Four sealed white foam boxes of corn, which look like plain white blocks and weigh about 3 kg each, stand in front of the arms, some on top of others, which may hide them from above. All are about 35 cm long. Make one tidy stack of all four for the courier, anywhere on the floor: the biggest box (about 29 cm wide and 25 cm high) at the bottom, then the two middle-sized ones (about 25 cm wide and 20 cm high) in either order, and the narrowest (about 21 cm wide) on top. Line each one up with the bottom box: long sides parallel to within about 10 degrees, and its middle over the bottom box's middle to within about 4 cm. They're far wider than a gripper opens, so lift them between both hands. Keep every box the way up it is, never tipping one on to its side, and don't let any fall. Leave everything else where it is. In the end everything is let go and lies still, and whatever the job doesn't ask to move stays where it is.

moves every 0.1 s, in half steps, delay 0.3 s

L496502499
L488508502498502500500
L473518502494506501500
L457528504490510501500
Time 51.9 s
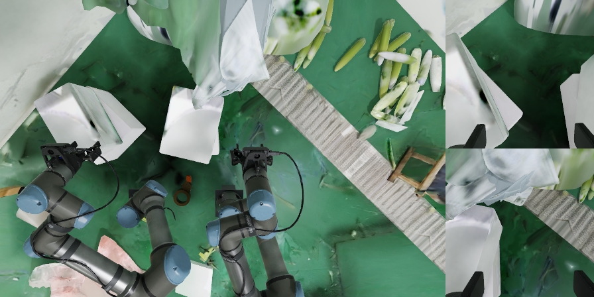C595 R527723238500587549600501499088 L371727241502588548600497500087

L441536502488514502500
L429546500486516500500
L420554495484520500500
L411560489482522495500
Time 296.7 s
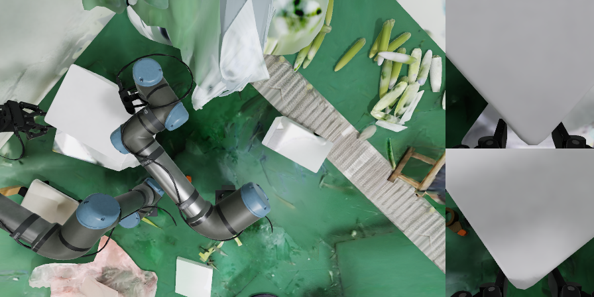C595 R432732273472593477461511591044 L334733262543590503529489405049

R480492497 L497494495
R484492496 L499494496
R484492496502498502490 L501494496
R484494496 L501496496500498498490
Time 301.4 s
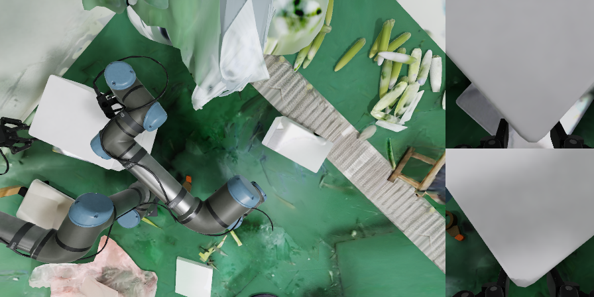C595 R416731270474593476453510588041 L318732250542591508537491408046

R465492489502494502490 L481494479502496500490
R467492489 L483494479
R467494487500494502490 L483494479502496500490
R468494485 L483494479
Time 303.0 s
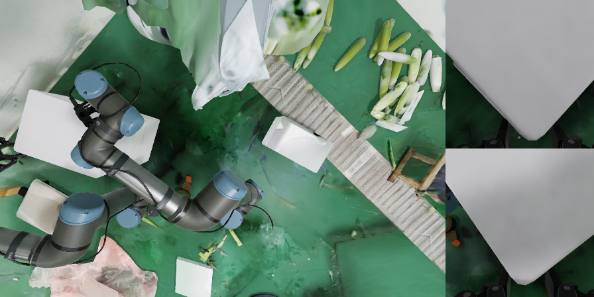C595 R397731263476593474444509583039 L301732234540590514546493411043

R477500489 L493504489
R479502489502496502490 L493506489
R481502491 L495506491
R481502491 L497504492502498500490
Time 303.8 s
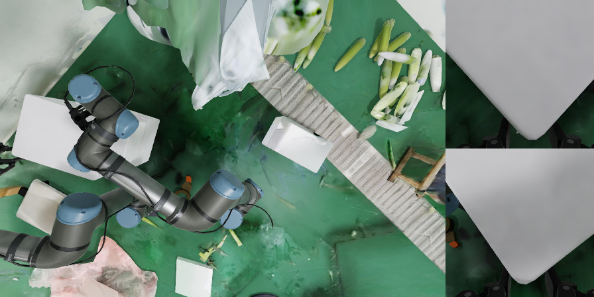C595 R393733261476594475443508581037 L297734230539591514548493412042

R493500493 L506504503
R493498493 L506504501
R493496495 L506502501
R493496495 L506502503
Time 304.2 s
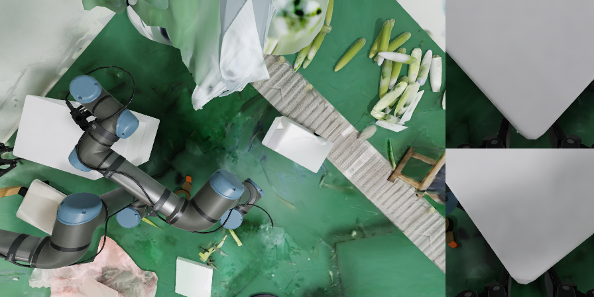C595 R393736261477594474443508582037 L297736230539591515548493412042

R493496495 L506500503
R493496495 L506500503
R493496495 L506500503
R493494495 L506500503
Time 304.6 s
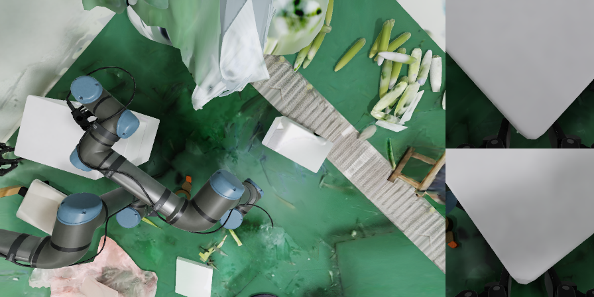C595 R393737261477594474443508582037 L297737229540591515548493412042

R495494493 L506500503
R495492493 L506498503
R495494495 L506500503
R493494495 L506500503
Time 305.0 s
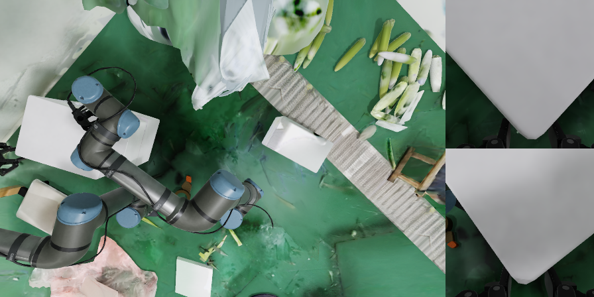C595 R393738261477594474443508582037 L297738230540591515548493412042

R493496495 L506500501
R493496495 L506500501
R493496495 L506500501
R493494495 L506500503
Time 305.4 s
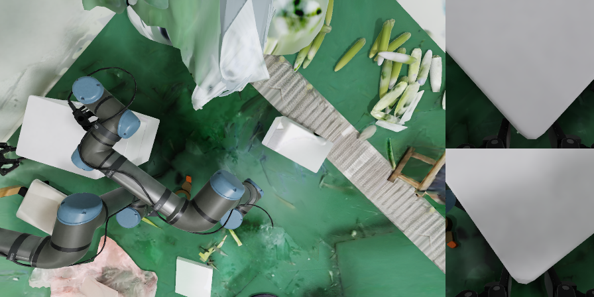C595 R393738261477594474443508581037 L297739230540591515548493412042

R493492495 L506496503
R493490495 L506494503
R493490495 L508494501
R495490495 L508496501
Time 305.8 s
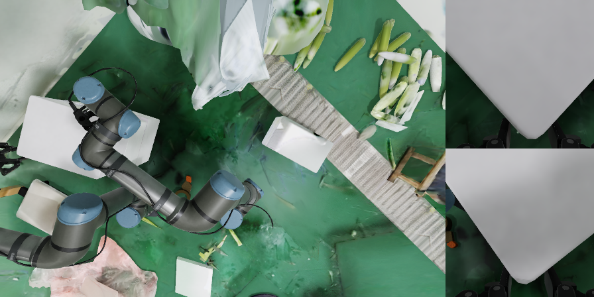C595 R393739261477594474443508581037 L297740229539591515548493412042

R495490495 L508496501
R493490495 L506496503
R493488495 L506494503
R493488495 L506494503
R493490495 L506494503
R493490495 L506496503
R493490495 L506496503
R493490495 L506496503
R493490495 L506496503
R495490495 L506496503
R495488495 L504496503
R495488495 L504496503
R495488495 L504496503
R495488495501500504540 L504496501502500498540
R495488495501500504540 L504496501502500498540
R497488495500500502540 L504496501500500498540
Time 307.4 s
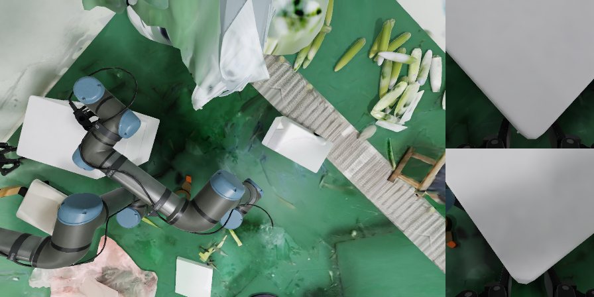C595 R393739261477594474443508581037 L297739229539591515548493412042

R502498498500500500537 L500496500500502500536
R504500501500500500524 L496496499500502502524
R508502503500500500511 L492500497500500500512
R510494503 L490498497
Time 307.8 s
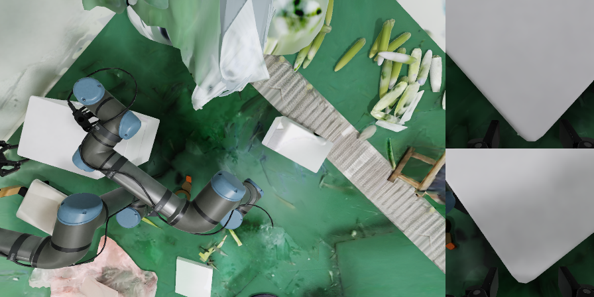C595 R392737260475594474442507581076 L297739230540590515548493412075

R508492503 L492496497
R500488500 L500488500
R496484497 L504484501
R492478497 L508476503
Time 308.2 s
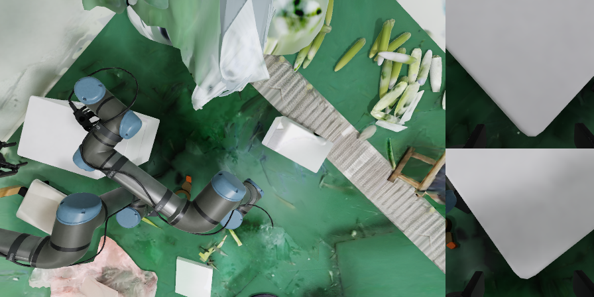C595 R393737261475594474442507581087 L296738229540590515548494412087

R491478495 L510470503
R492482497 L508476503
R492482497 L508478503
R490480497 L510476503
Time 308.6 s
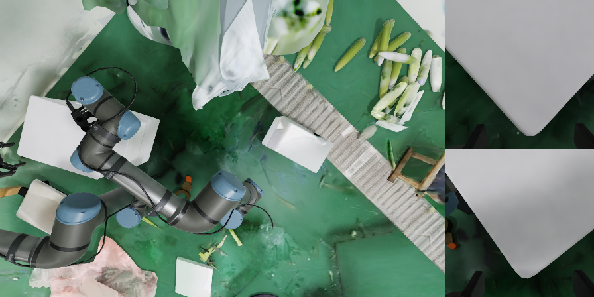C595 R392734260475594475442507581087 L297735230540590515548493412087

R490480497 L510476503
R491482495 L510476503
R491480495 L510474503
R492484497 L508478503
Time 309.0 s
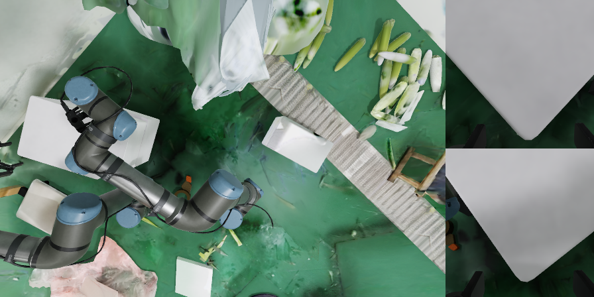C595 R391730259475594475442507581087 L299731230540590515548493412087

R496494499 L504490501
hold
hold
hold
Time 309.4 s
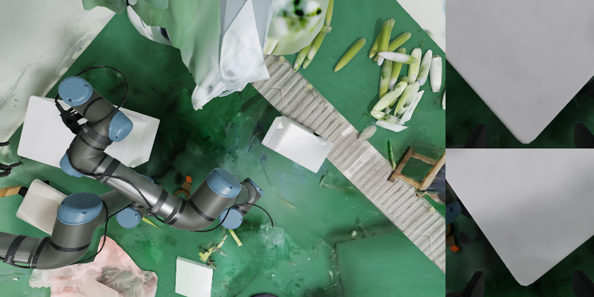C595 R390727259475594475442507581087 L300727231540590515548493412087

R521510507498500498500
R581532526493504493500
R667564544484510486500
R750584548475514480500
R805600525467518479500
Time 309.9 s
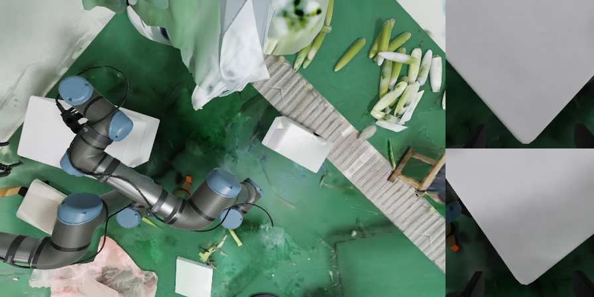C595 R394730260477594473443509582087 L300727231540590515548494412087

R707564505475512488500
R720564475471514492500
R749568440464518495500
R720560446469516494500
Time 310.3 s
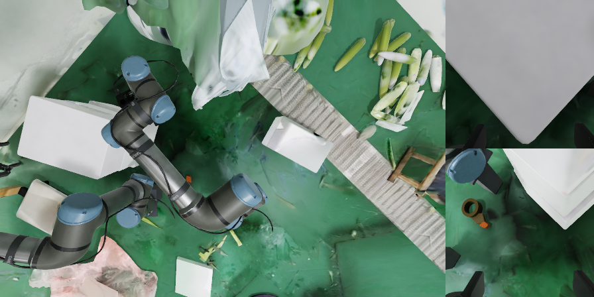C595 R441746266484590459454530583087 L300727231540590515548493412087

R691546420470516500500
R687546395467516503500
R723554356458524508500
R653534376469518508500
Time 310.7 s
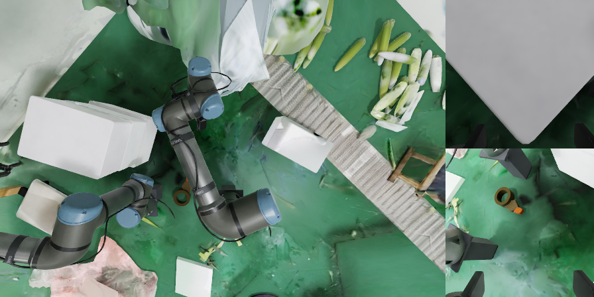C595 R476756257483581444461547580087 L300727231540590515548493412087

R591518416481512507500
R538506461492504503500
R510500489
hold
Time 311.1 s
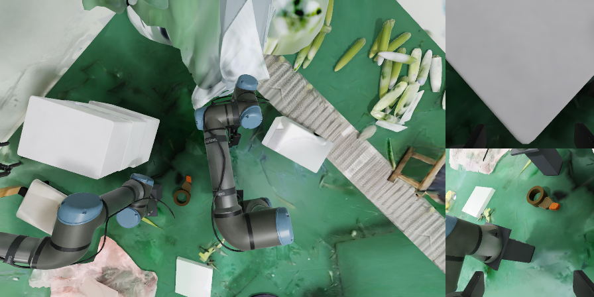C595 R508764234472566431469562572087 L300727231540590515548493412087

hold
hold
R509504509502502502500
R534516533507504507500
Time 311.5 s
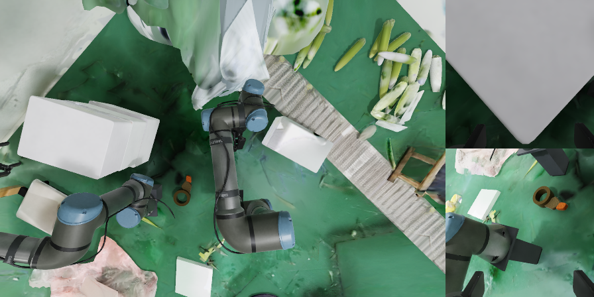C595 R510764233471566430469562572087 L300727231540590515548493412087

R573536567514506514500
R622558596519508521500
R672580609525510526500
R721600606533512527500
R768620587539514524500
R683582548526508514500
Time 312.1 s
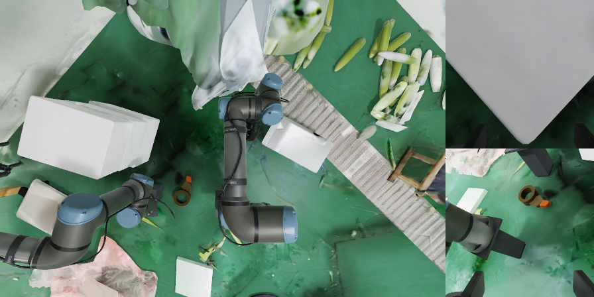C595 R525771246462568438466552578087 L300727231540590515548493412087

R705594523527508512500
R747614497533508513500
R719602491529508510500
R714604462527506506500
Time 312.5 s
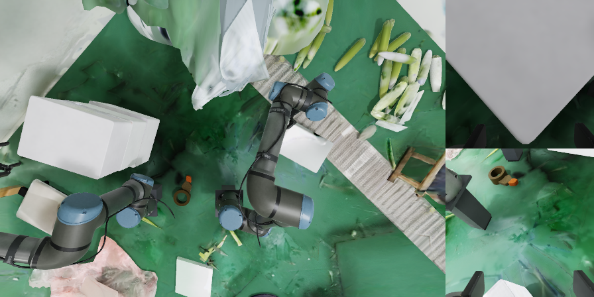C595 R566790260449574456466530589087 L300727231540590515548493412087

R734620428530506502500
R708604433526508502500
R680600412524506501500
R679602394524504499500
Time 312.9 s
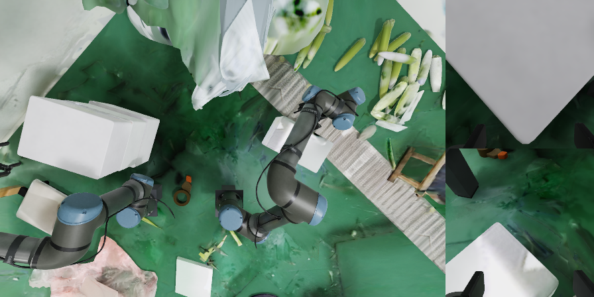C595 R614812255443578475470508595087 L300727231540590515548493412087

R655590405520504499500
R613574413515502496500
R594564420513502496500
R592562418512502498500
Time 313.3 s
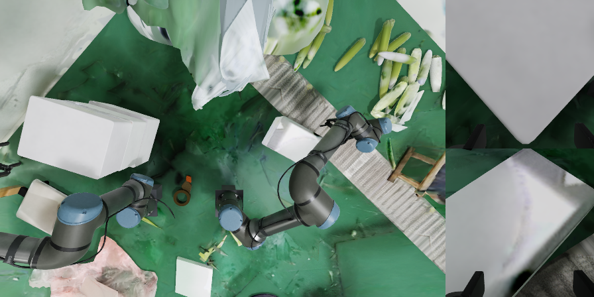C595 R646830237442581489473494596087 L300727231540590515548493412087

R538528463
R507508491
hold
hold
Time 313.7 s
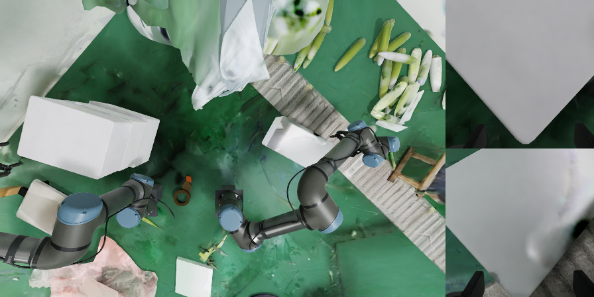C595 R660839226443582495474488596087 L300727231540590515548493412087

hold
L505498507
L523494523500504502500
L550490547497506506500
L577482570497510510500
L605478586495512509500
L632472596496516512500
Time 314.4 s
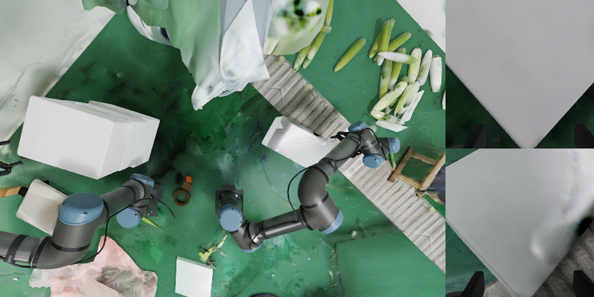C595 R659839226443582495474488596087 L304726234539591514546494412087

L660468599496516514500
L684464595498518516500
L706462586500518514500
L722458570504518515500
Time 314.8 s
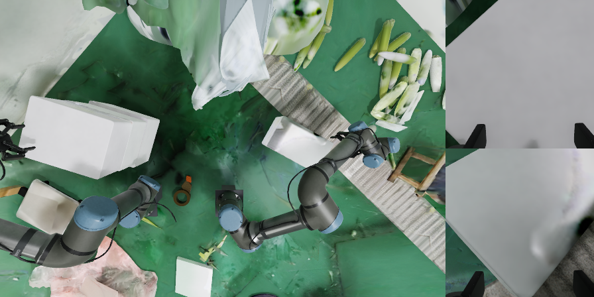C595 R659839226443582495474488596087 L327722251534594508539494408087

L733454551506518513500
L738454530507518511500
L737454507509518509500
L731454484511518508500
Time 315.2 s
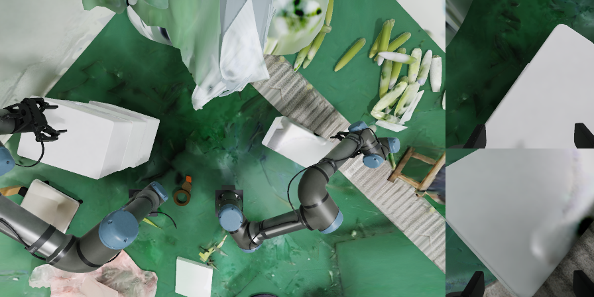C595 R659839226443582495474488596087 L367714265526596506528499404087

L719454465511516506500
L699458452512516504500
L676460444510514501500
L648464442510512499500
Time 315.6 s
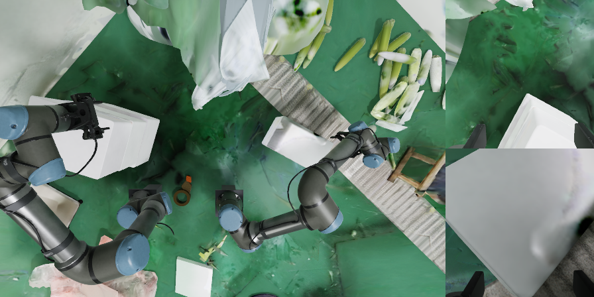C595 R659839226443582495474488596087 L409706263522597509517505402087

L617472446508510499500
L585478456506506499500
L551488471
L522494489
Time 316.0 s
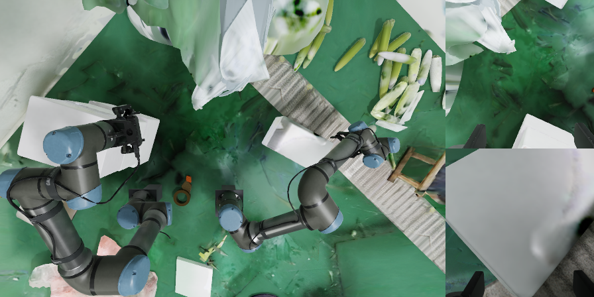C595 R659839226443582495474488596087 L438699253522597513509512401087

L504498499
hold
hold
hold
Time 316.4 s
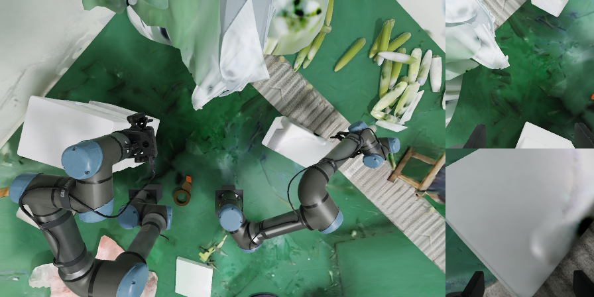C595 R659839226443582495474488596087 L445698249523596514508512401087

L503504507
L517516523
L540538546
L567562568500498502500
L593586584502494502500
L621608590502492502500
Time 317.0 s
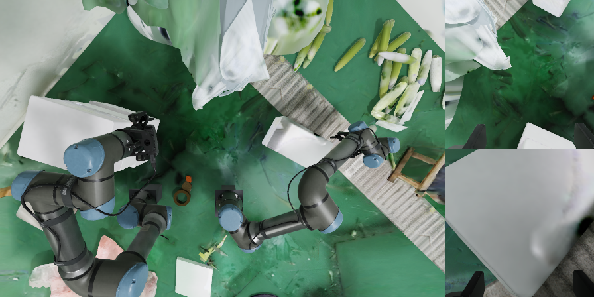C595 R659839226443582495474488596087 L448700253523596514508513401087

L647632588502492500500
L673654577502492500500
L695676560502492500500
L713694536502492498500
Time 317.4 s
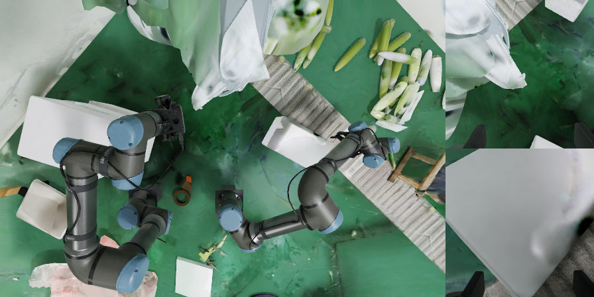C595 R659839226443582495474488596087 L468718269521596516512514402087

L723710506502490498500
L724720473505490497500
L641644472502494498500
L636646453503494496500
